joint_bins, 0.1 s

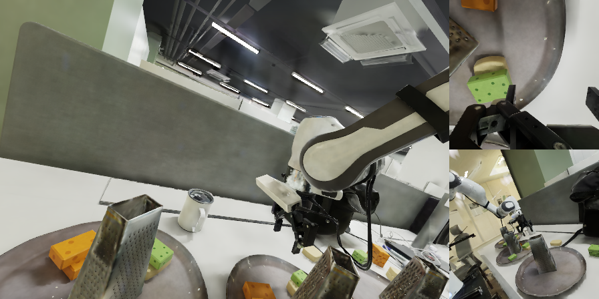R joints 32 38 -22 -108 3 139 103, 614 77 95, -2 -23 -97, 100 -5 -1, 80. Camera 312 513 346, 88 -45 -16, -37 -86 36

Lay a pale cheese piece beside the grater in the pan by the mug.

121 129 130 129 128 131 119 227
